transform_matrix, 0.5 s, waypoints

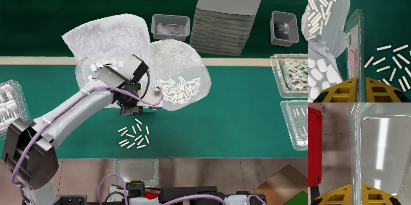R 73 37 -76, 49 -2 -87, 87 2 49, 7. L 318 24 130, 8 -31 -95, -100 1 -8, 5. Camera 8 4 869, 40 -4 -91, -1 -100 3
right matrix: -0.004 0.869 0.494 0.073 1.000 0.015 -0.020 0.037 -0.025 0.494 -0.869 -0.076; gripper: 0.007
left matrix: -0.033 -0.996 0.078 0.318 -0.950 0.007 -0.312 0.024 0.310 -0.084 -0.947 0.130; gripper: 0.005

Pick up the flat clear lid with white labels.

right matrix: -0.004 0.869 0.494 0.073 1.000 -0.002 0.010 0.042 0.010 0.494 -0.869 -0.071; gripper: 0.000
left matrix: -0.017 -1.000 0.015 0.307 -0.960 0.012 -0.278 0.034 0.278 -0.019 -0.960 0.116; gripper: 0.019
